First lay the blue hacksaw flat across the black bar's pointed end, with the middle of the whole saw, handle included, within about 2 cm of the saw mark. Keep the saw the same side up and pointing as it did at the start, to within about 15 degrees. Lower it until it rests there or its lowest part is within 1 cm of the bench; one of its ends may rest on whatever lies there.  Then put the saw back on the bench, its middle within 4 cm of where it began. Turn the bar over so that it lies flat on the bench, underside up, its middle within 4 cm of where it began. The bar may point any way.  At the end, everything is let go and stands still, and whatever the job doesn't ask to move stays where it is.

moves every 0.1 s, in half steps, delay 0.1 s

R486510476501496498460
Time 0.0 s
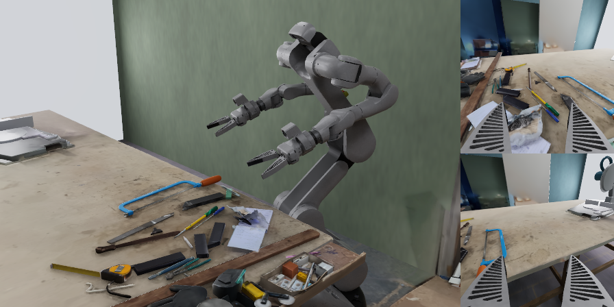C519 R476655778413539469467501594119e633602813 L521656654414538468465500594120e665602728

R469520452503490497460
R465514449503490499460
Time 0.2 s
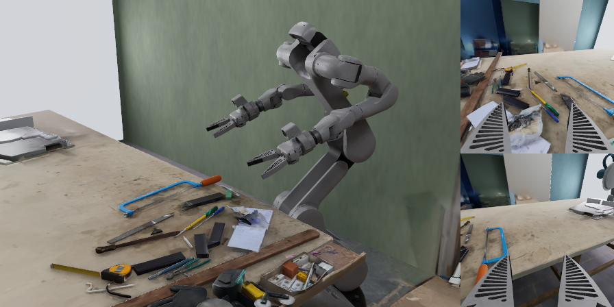C519 R474658774415541467464500593075e630607814 L521656654414538468465500594120e665602728

R464512446501490498478
R461518443501488496489
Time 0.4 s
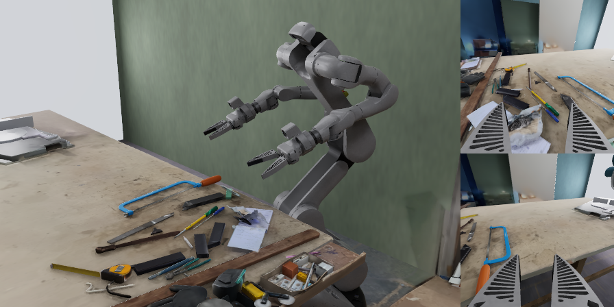C519 R471660769416542465461500592053e625615814 L521656654414538468465500594120e665602728

R460516441503488499500
R461516439503488499500
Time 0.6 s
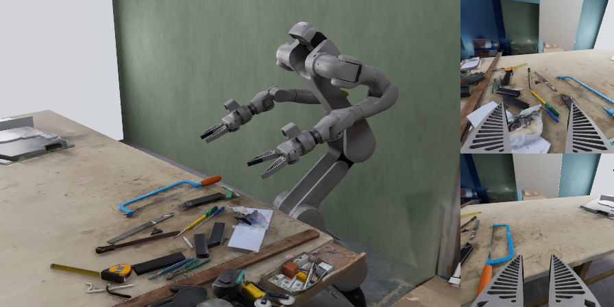C519 R467662763419543462457500590053e619623814 L521656654414538468465500594120e665602728

R460520441503488497500
R461518443503488499500
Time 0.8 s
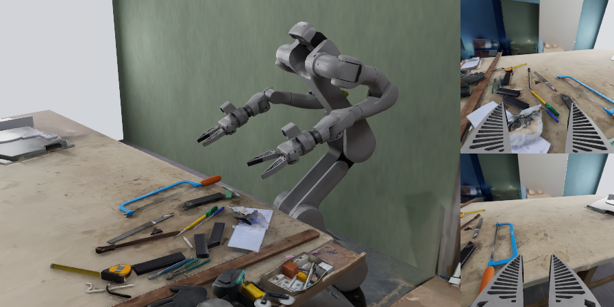C519 R463665757421545459454499589053e612630814 L521656654414538468465500594120e665602728

R460520441503488499500
R461524439503488497500
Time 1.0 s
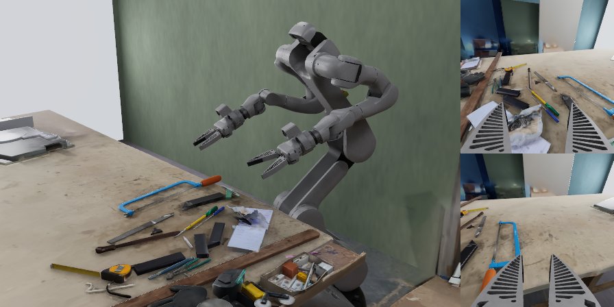C519 R460667752423546456450499587053e605635813 L521656654414538468465500594120e665602728

R461520443503490497500
R460522445503490499500
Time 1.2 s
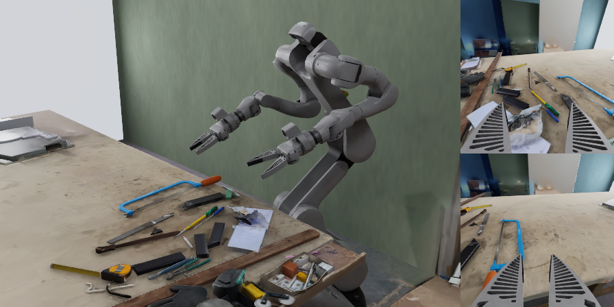C519 R456670746425548454447499585053e597640812 L521656654414538468465500594120e665602728

R461526443503488499500
R464526446503488497500
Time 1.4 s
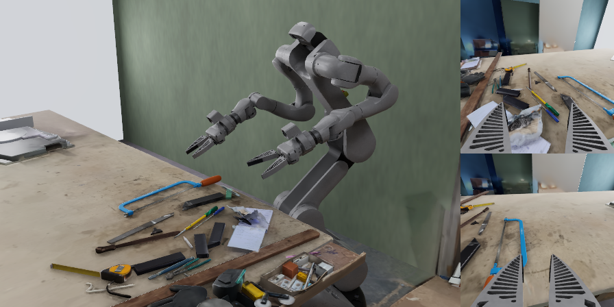C519 R453673741428549452444499583053e590644810 L521656654414538468465500594120e665602728

R462524446503488497500
R462526441501488496500
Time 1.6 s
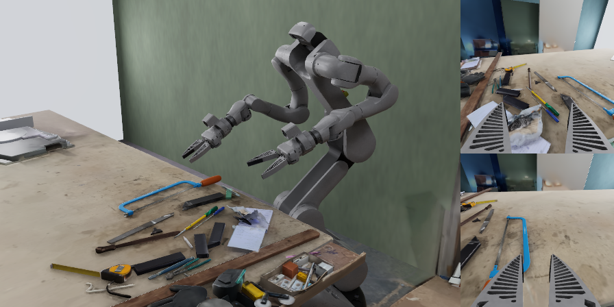C519 R449676736430551450441498581053e583646809 L521656654414538468465500594120e665602728

R465526445501490498500
R467528445501490498500
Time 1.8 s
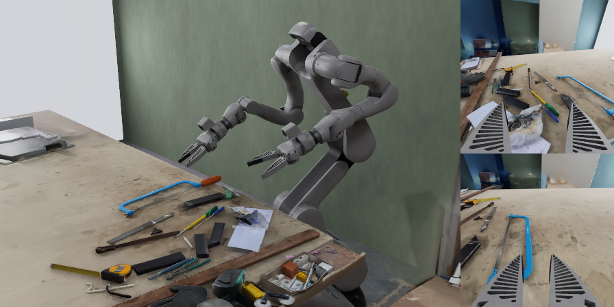C519 R446680730433552448438499579053e577648807 L521656654414538468465500594120e665602728

R467526445503488499500
R469520450503490499500
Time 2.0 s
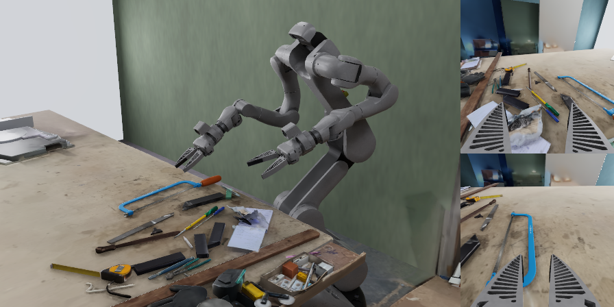C519 R443684725435554446435499576053e572649806 L521656654414538468465500594120e665602728

R477512464501494498500
R481510470501494498500
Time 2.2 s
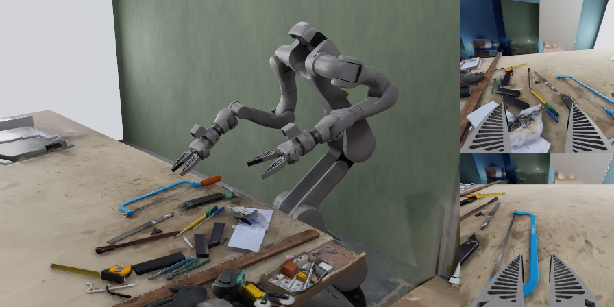C519 R440685722437554445434498575053e567650804 L521656654414538468465500594120e665602728

R487512472501494498500
R488510474
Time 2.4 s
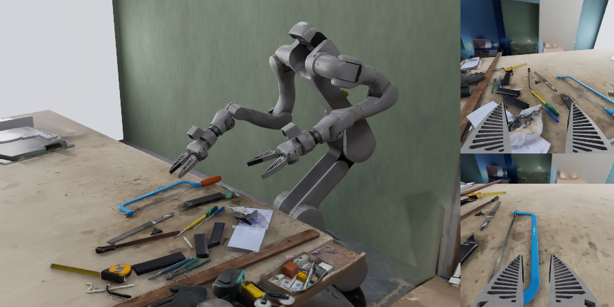C519 R438687720438555444432499574053e564650803 L521656654414538468465500594120e665602728

R491508478498496499500
R492504480498496499500
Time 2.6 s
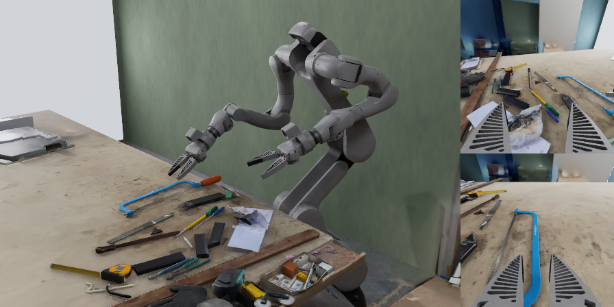C519 R437688718439555444432499573053e562650802 L521656654414538468465500594120e665602728

R495502483
R495500483500496500500
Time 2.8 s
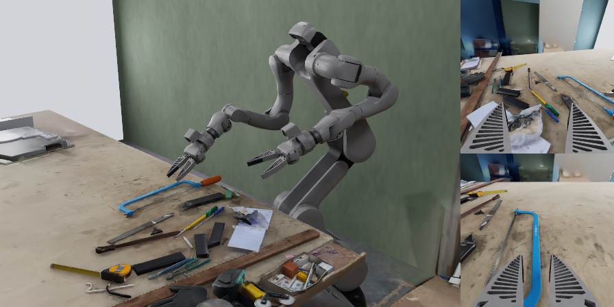C519 R436689717439555443431499573053e561651802 L521656654414538468465500594120e665602728

R497502484
R497502486
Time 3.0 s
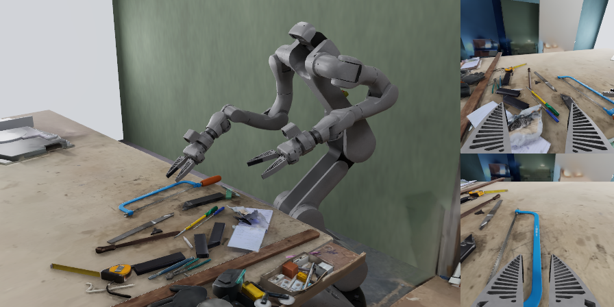C519 R436689716440556443431499572053e560651801 L521656654414538468465500594120e665602728

R497502486500496500500
R498500489
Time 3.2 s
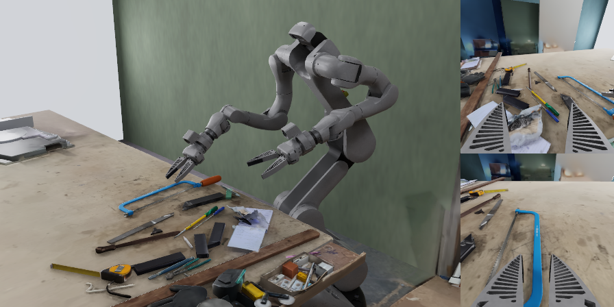C519 R436690715440556443430499572053e559651801 L521656654414538468465500594120e665602728

R499498491
R502498490
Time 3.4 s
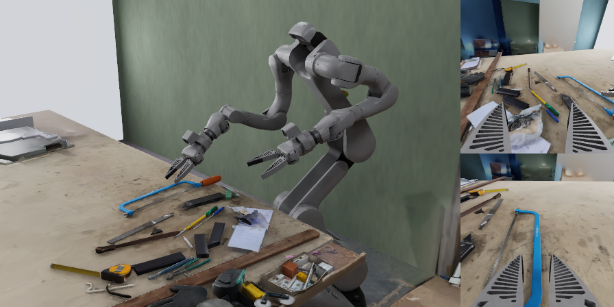C519 R435690715440556442430499571053e559651801 L521656654414538468465500594120e665602728

R503496491
R503496492
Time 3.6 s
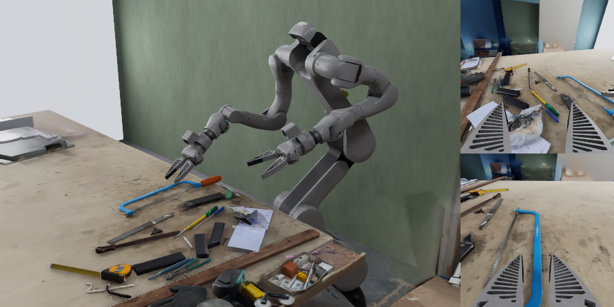C519 R435690715441556442430499571053e559651801 L521656654414538468465500594120e665602728

R503498492
R502498494
R501498496
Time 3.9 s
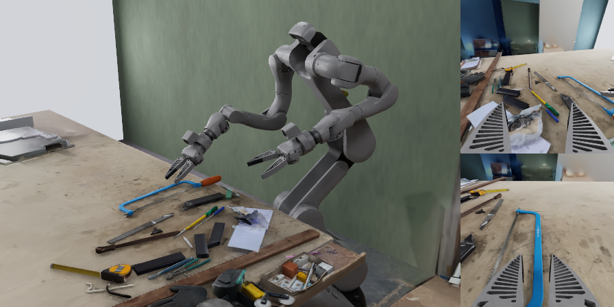C519 R435690715441556442430499571053e559651801 L521656654414538468465500594120e665602728

hold
hold
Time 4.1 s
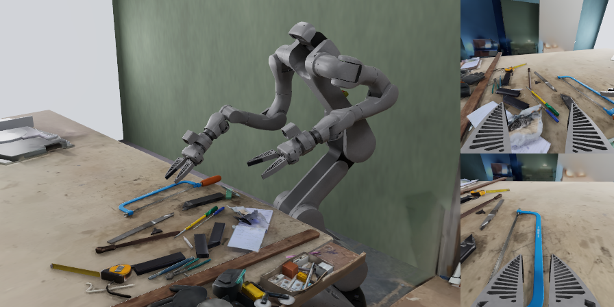C519 R435690714441556442429499571053e559651801 L521656654414538468465500594120e665602728

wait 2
R499504502
R499508504
R498512506
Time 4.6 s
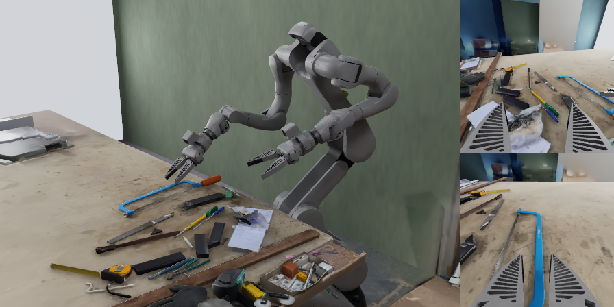C519 R435690714441555441429499571053e559651801 L521656654414538468465500594120e665602728

R497510508
R499512508
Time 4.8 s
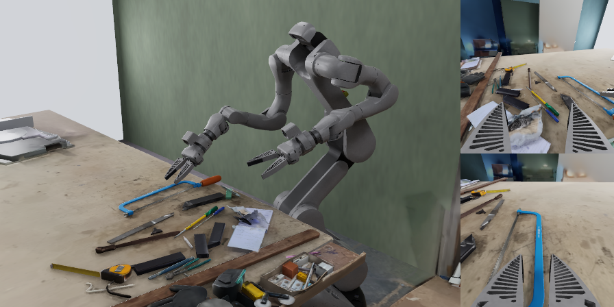C519 R435690714441555441429499571053e559651801 L521656654414538468465500594120e665602728

R499514508501504498500
R498516510
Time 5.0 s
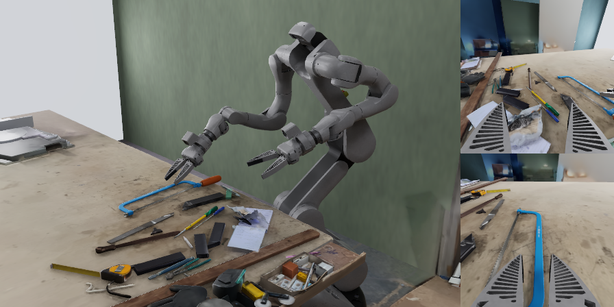C519 R435691714441555441429499571053e559651801 L521656654414538468465500594120e665602728

R498514510
R498514510
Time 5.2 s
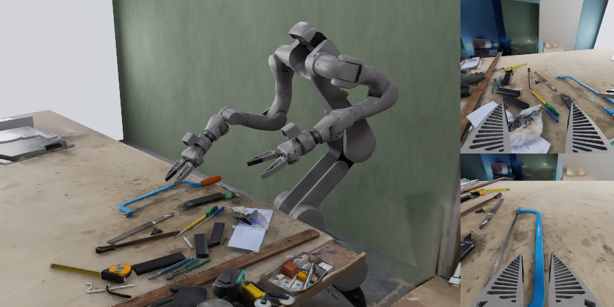C519 R435692714441556442430500571053e559651801 L521656654414538468465500594120e665602728

R497514509
R497516509
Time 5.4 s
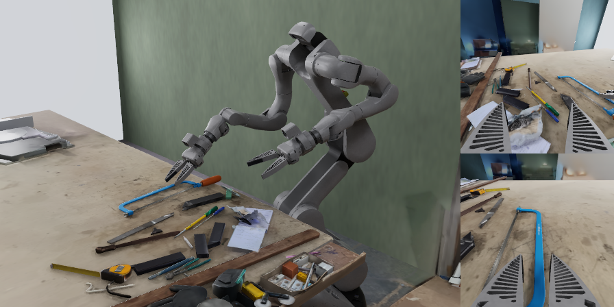C519 R435693714441556442430500571053e559651801 L521656654414538468465500594120e665602728

R497514509
R498514510
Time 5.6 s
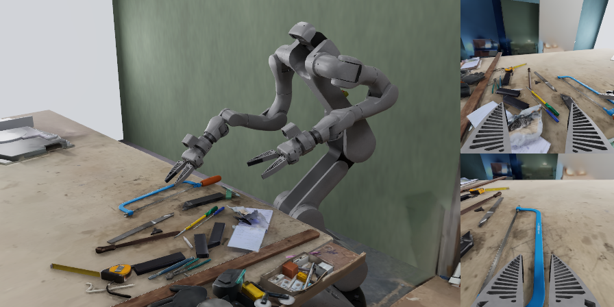C519 R435694714441556442430500571053e559651801 L521656654414538468465500594120e665602728

R499514508
R499514508
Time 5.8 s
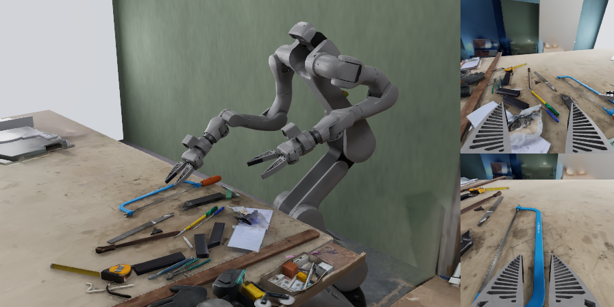C519 R435695714441556442430500571053e560651801 L521656654414538468465500594120e665602728

R497512508
R499512508
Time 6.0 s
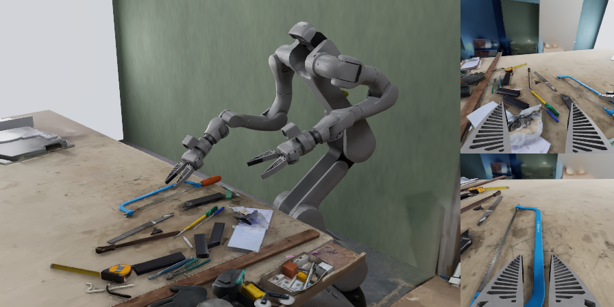C519 R435695714441556442430500571053e560651801 L521656654414538468465500594120e665602728

R499512508
R499514508
